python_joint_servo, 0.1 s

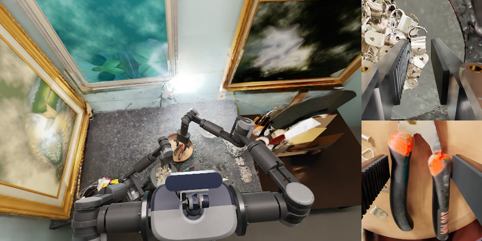R joints -21 104 13 -36 69 82 80, 498 10 22, -4 9 -99, -53 -85 -5, 56. L joints -112 -99 149 -103 -25 123 -108, 344 109 34, -12 -2 -99, 59 -81 -6, 21. Camera -100 41 1290, 55 -3 -84, -7 -100 -1
right.servo_j([-0.369, 1.809, 0.235, -0.631, 1.197, 1.429, 1.399])
right.gripper.move(0.056)
left.servo_j([-1.950, -1.731, 2.606, -1.796, -0.432, 2.139, -1.887])
left.gripper.move(0.021)

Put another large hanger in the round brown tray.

right.servo_j([-0.392, 1.805, 0.280, -0.638, 1.144, 1.440, 1.389])
right.gripper.move(0.051)
left.servo_j([-1.955, -1.727, 2.612, -1.788, -0.437, 2.134, -1.889])
